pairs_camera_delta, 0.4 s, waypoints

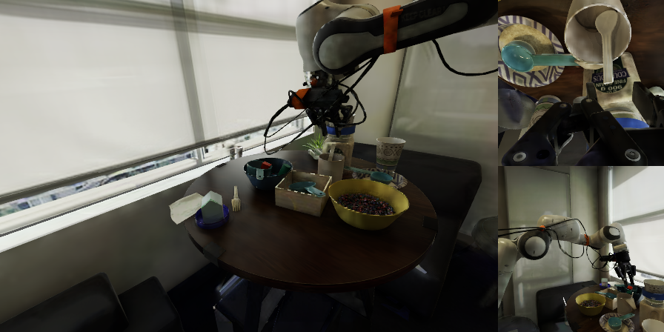R 267 -107 661, 36 75 55, -68 -19 71, 42. Camera 350, -8 -92 -38

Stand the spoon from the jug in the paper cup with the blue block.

position x=+14 y=+15 z=+16 rotation rx=-7.4 ry=-21.8 rz=+6.7 grip=-1
